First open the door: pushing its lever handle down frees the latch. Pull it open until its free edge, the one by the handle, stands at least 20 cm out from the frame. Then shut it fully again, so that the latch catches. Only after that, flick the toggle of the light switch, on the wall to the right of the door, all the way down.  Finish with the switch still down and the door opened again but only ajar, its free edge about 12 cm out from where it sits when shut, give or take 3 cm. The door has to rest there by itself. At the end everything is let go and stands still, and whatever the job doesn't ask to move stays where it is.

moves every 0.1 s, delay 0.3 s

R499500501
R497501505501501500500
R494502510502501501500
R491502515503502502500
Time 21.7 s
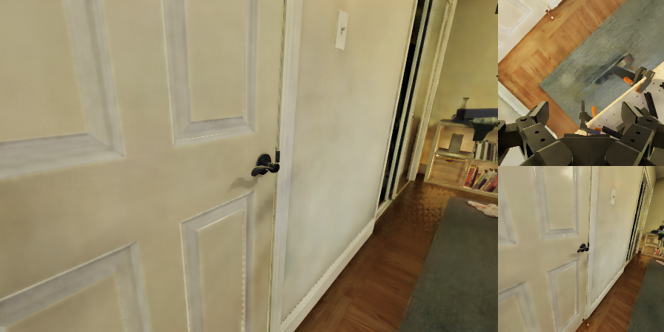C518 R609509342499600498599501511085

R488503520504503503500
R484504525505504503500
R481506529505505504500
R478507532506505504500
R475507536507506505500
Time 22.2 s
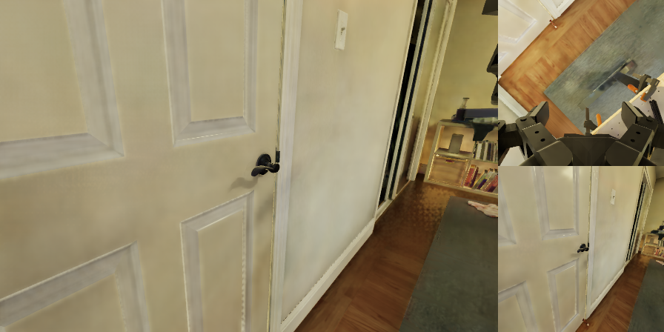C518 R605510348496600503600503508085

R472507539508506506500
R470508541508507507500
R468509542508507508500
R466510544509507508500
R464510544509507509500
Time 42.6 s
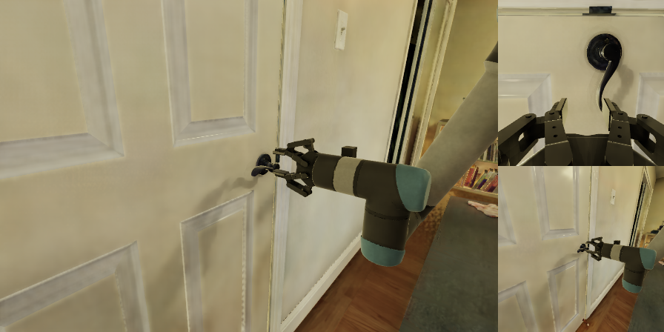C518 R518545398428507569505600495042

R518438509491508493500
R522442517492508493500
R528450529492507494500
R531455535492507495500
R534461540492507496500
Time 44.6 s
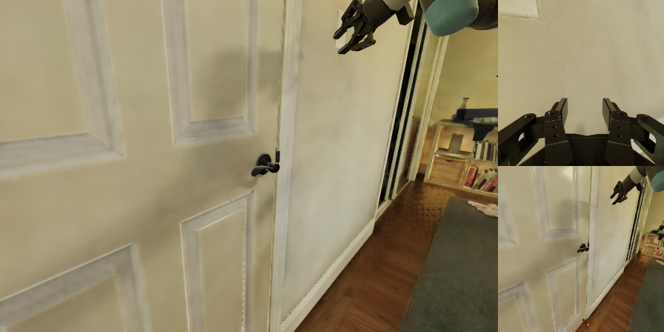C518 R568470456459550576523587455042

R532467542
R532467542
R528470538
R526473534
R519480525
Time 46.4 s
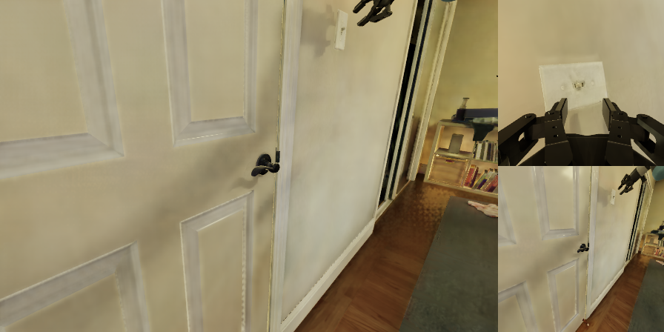C518 R593445490455548575524588458042

R498506512503493501500
R497508515502491502500
R498508515502492502500
R499507511502494502500
R498507511503493502500
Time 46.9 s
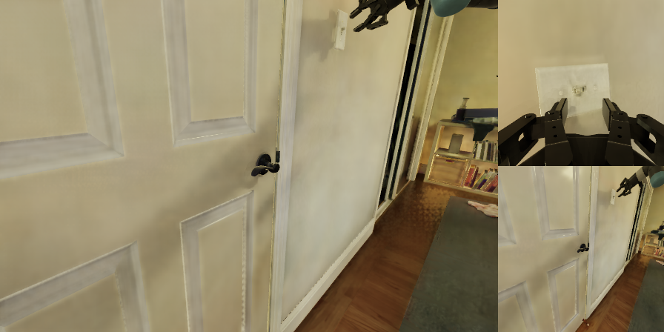C518 R592448496446544572526590465042

R497506512503491503500
R497506512503491502500
R497506509502494501500
R497506507501496501500
R497508506
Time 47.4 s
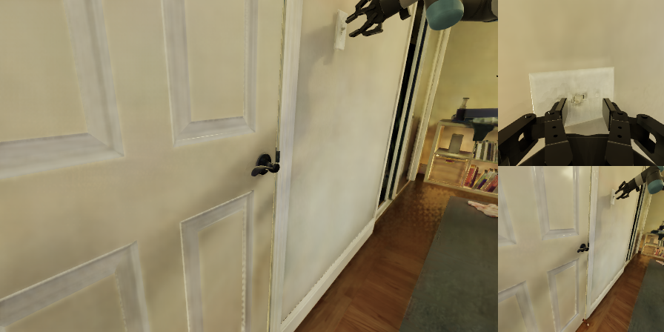C518 R591451501435539565527592472042

R499508504
R500509501
R500510501
R500510501
R500509501
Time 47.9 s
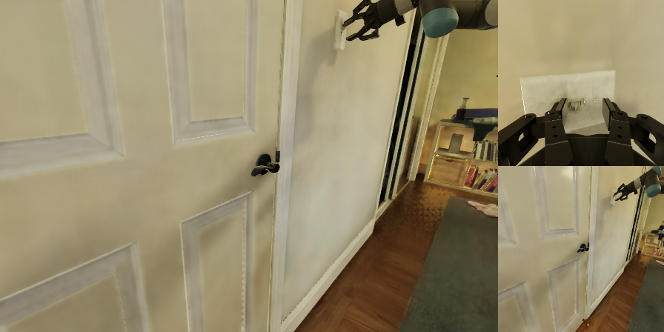C518 R589454503431537562527593474042

R500508500
R500506500
R503499497500501499500
R506495494499502499500
R508488485497508498500
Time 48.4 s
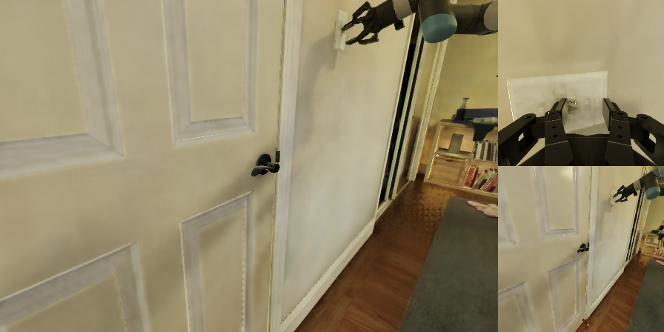C518 R589457503431537563527593475042

R507481479496514497500
R506475472495518495500
R505473471494519495500
R504474471494518496500
R503476473495516497500
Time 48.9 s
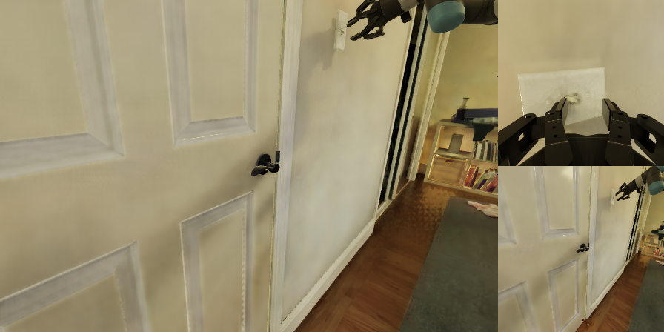C518 R592453498440542569527591468042

R501484482497509498500
R500492491499504499500
R499497498
R499497498
R499496498
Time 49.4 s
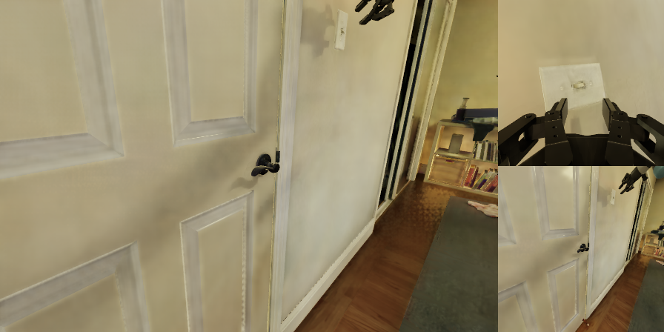C518 R594444488459550576523586455042

R500497498
R500498499
hold
hold
hold
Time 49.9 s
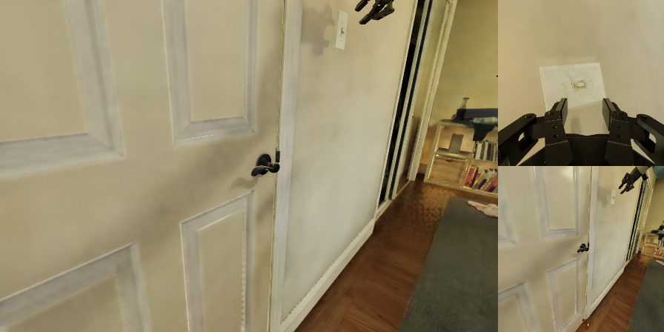C518 R594444488460550577523587455042

R497500497
R489504489501499501500
R478511476502499501500
R467517462503498501500
R460522449504498500500
R456527438504498501500
R457531427504498502500
R459534419504497503500
R465534413505497503500
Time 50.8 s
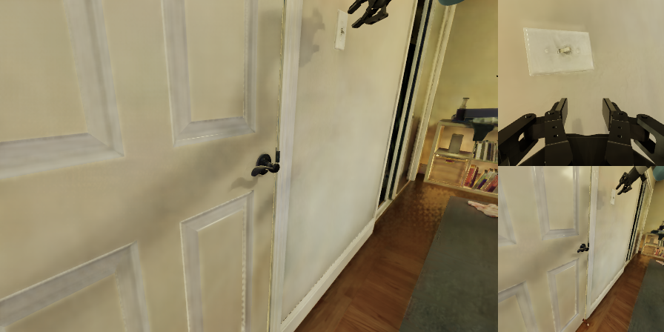C518 R581450472458546578523589460042

R472534412505497503500
R480533414504498503500
R487531421504498503500
R492527432503498503500
R497520448502498502500
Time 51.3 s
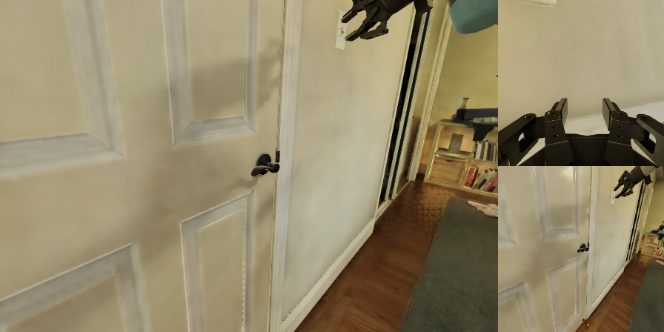C518 R565466434452539579520592467042

R499513467
R500506486
R500503497
hold
hold
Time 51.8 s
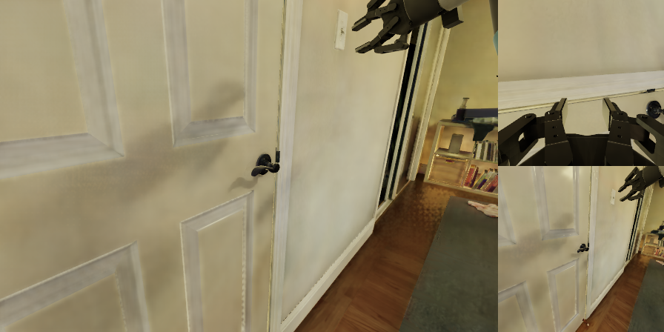C518 R563475409449534579518594471042

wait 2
R497503501
R491508505501499501500
R481515510503498502500
R471525515504497503500
R463534516505496503500
R457543516505495503500
R453552513506494504500
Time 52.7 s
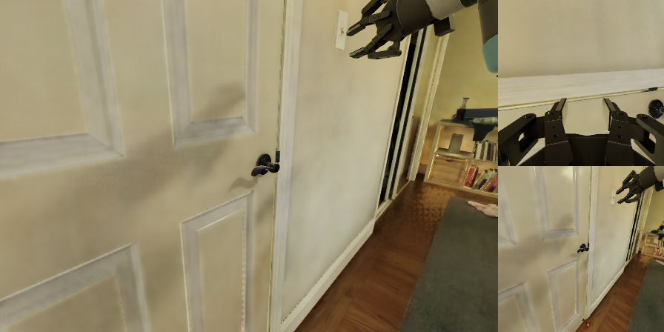C518 R559479411447531579517595473042

R451560508506493505500
R451568501507493505500
R454573493507493505500
R458578486507493505500
R464578480506494506500
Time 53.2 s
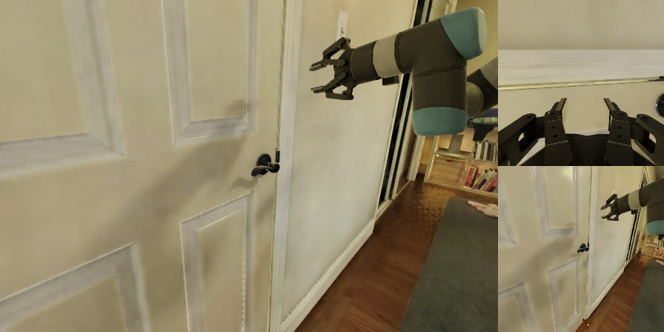C518 R539500416439520577512598484042

R470576475505494505500
R477571471505494505500
R484564470504495504500
R489554473504496504500
R493541478502497502500
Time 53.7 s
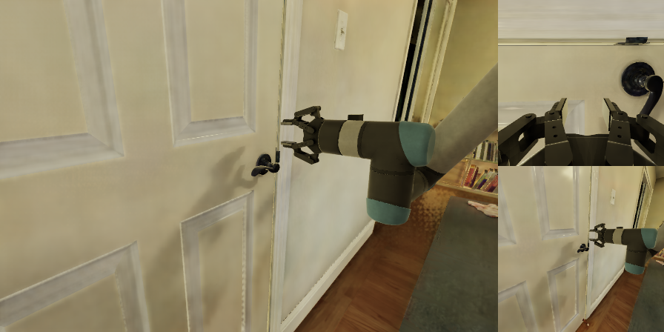C518 R522533408430506571504600495042

R496527486502498501500
R498513493
R499506498
R500503500
R500503500
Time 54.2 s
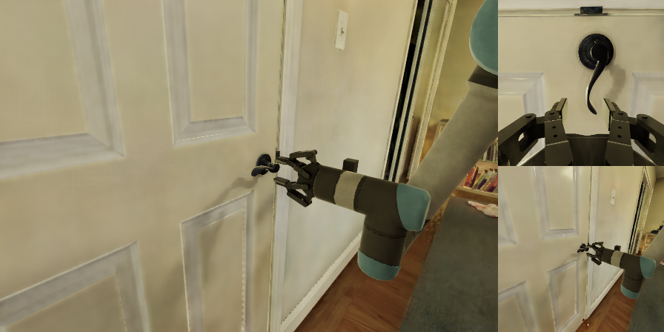C518 R518552398427499568499600500042

R500502500
hold
hold
hold
hold
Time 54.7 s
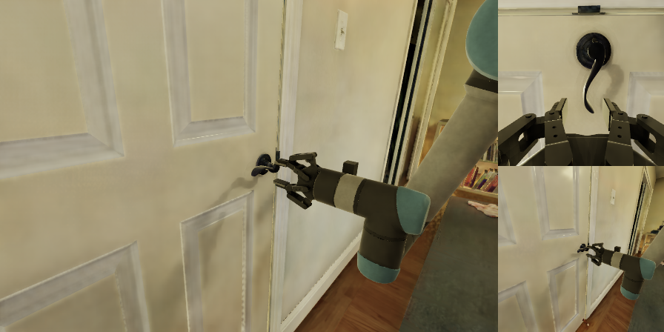C518 R518553398426499568500600500042

R495500504500500500492
R491500508500500500492
R488500511500500500492
R488501511
R488501511
R491501508
R492500508
R490500509
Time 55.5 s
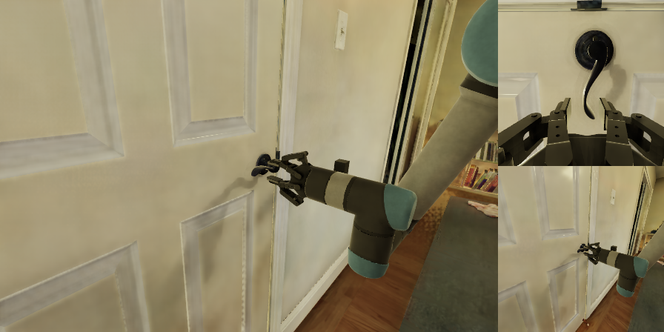C518 R514553401426499568500600501034

R488500511
R490501510
R492501508
R494501505
R496500503
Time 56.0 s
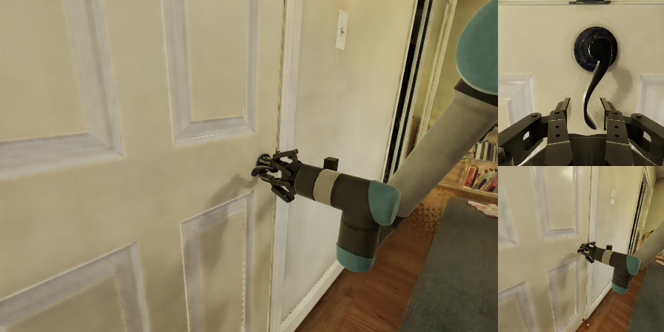C518 R509553406426499568500600501034

R499500502499500500466
R500500501499500500466
R500500501500500500467
R500498500500500500482
R500499500500500500491
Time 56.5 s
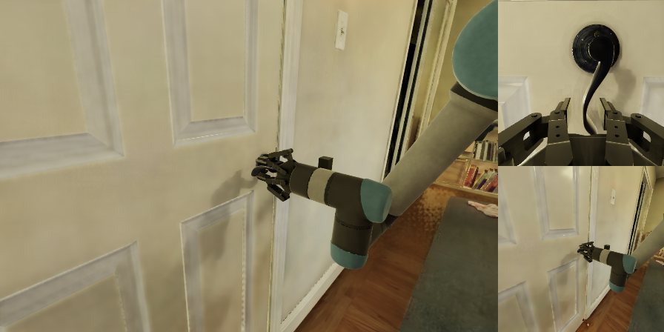C518 R507554407426500568500600500026

R500499500500500500491
R500499501500500500491
hold
hold
hold
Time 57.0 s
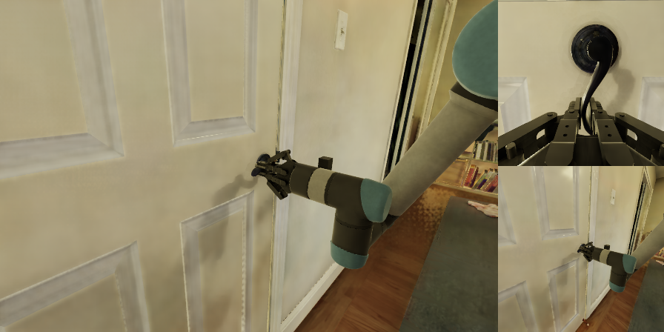C518 R507554408426500567500600500009

hold
R500504499506500495491
R499509499512500490491
R499513499517500485491
R500513500517500485491
R501514500517500484491
R501514501517500485491
R502514502517501484491
R503514503517500485491
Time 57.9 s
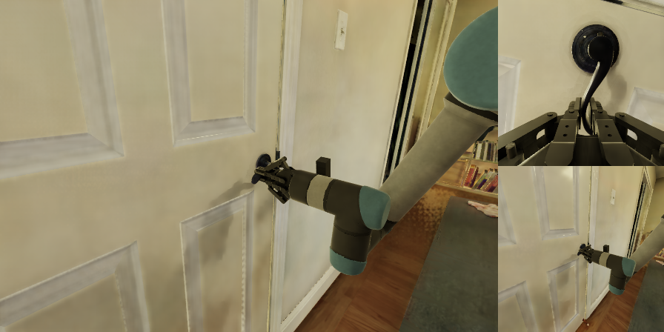C518 R507558407426500567518596519009

R504514504517500484491
R504514505517500485491
R506511502514501487491
R508509500511502490491
R509504494504502497491
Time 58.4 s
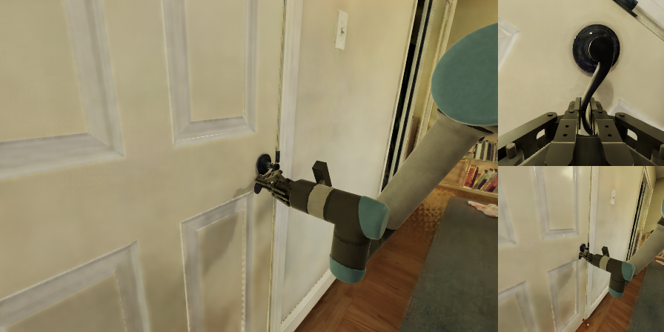C518 R508564408426500567540581544009

R510501490499503502491
R510498487495503505491
R509497488495503504491
R508496488494502506491
R508495488493502508491
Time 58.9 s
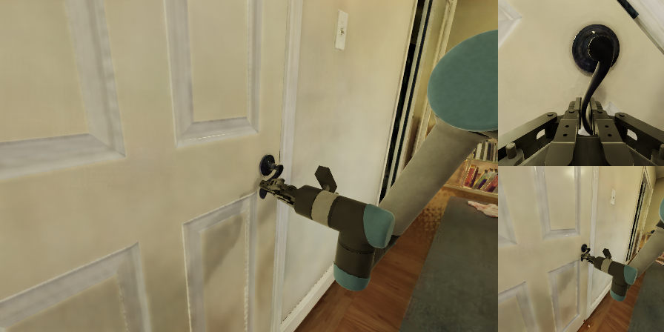C518 R511566406428499569547573550009

R507493487491502509491
R506495490493502507491
R506494490492502507491
R507494489492503508491
R508492488491503510491
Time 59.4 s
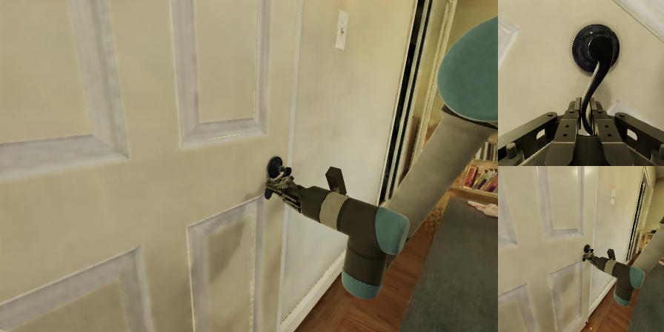C518 R515564401430499571540582540009

R506495491494502507491
R507493489491502510491
R509490486488503513491
R512487483485504517491
R511487484486503516491
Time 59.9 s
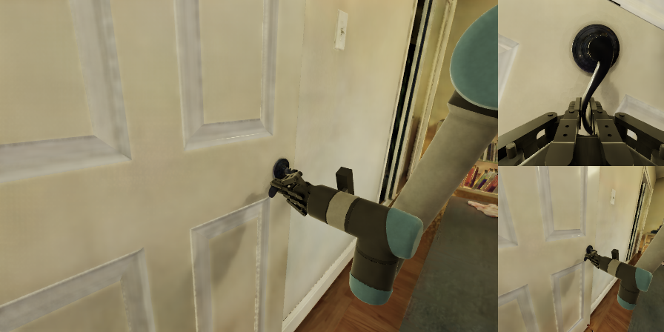C518 R517561396432499574530591529009

R510488488487503516491
R508488491487502515491
R505491494491502511491
R504494496494501507491
R502498498498501503491
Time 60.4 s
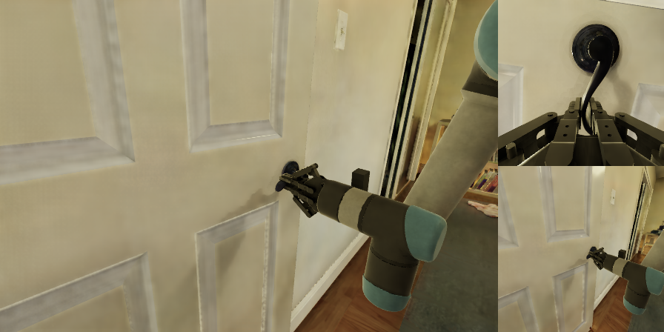C518 R522555390436499577508599507009

R501499498
R500500499500500500534
R500500499500500500534
R500500500500500500534
R500500500500500500523
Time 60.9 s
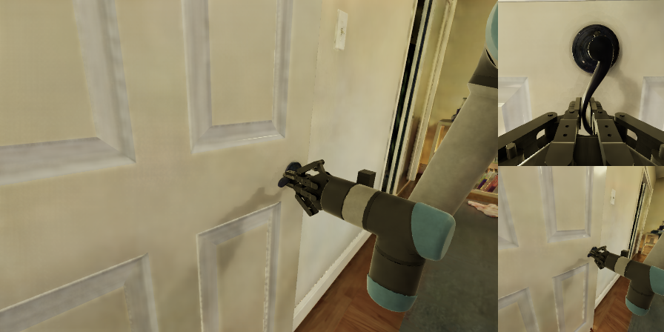C518 R523553389437500578499600500009

R500500500500500500510
hold
hold
hold
hold
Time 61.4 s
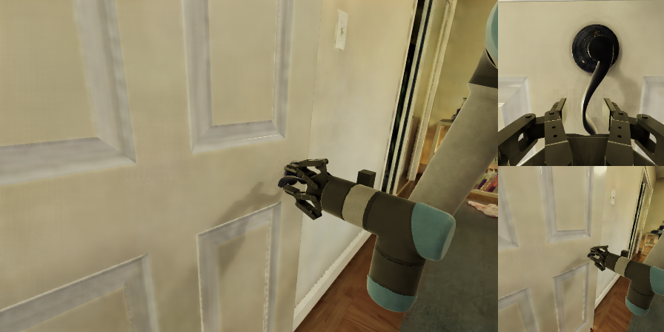C518 R523554389437500578499600500042

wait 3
R504499495500500500526
R507499490500500500526
R510498487500500500525
R509498488500500500513
R514489483500500500517
R518482477500500500517
R524472470501500500517
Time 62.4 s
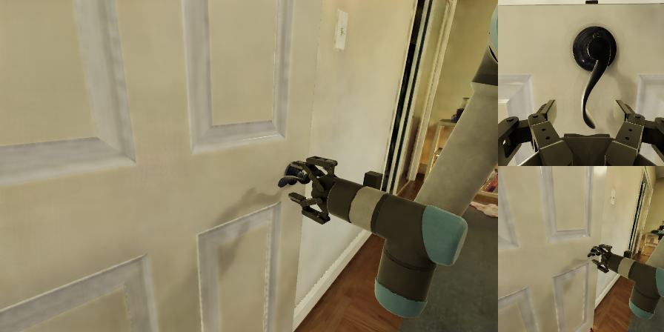C518 R526553385437500578499600500068

R525469468501500500506
R517478479
R507490491
hold
hold
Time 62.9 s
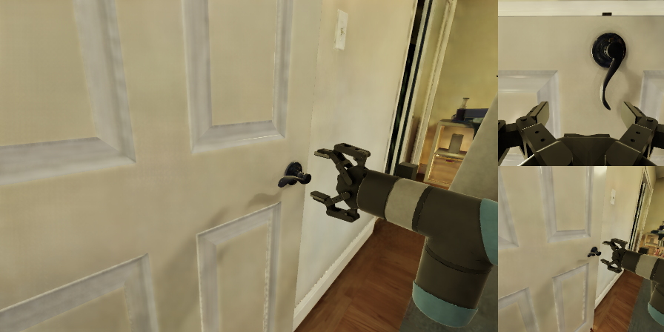C518 R535544374437500578500600500085

hold
hold
hold
hold
hold
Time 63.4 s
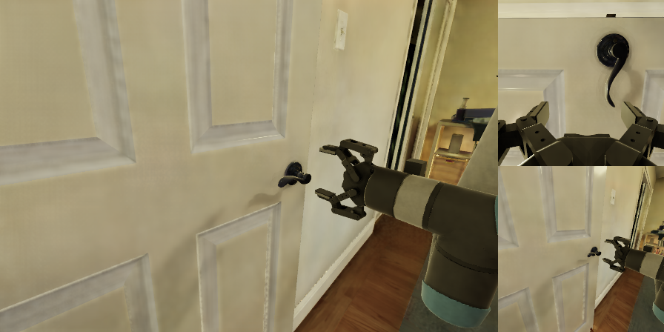C518 R536543373437500578500600500085

hold
hold
hold
hold
hold
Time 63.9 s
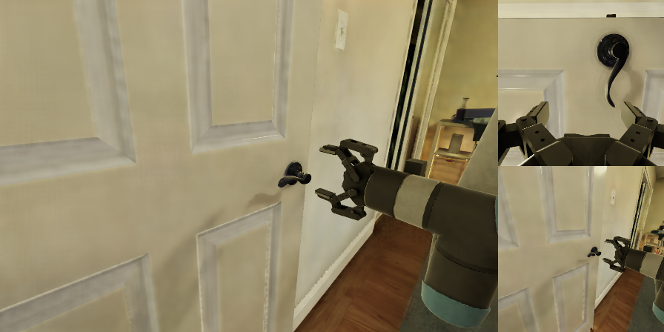C518 R536543373437500578500600500085

hold
hold
hold
hold
hold
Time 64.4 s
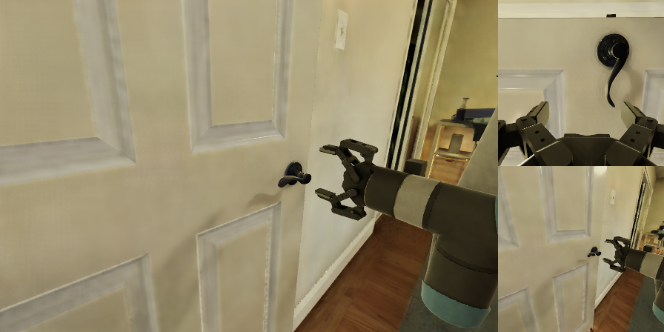C518 R536543373437500578500600500085

done
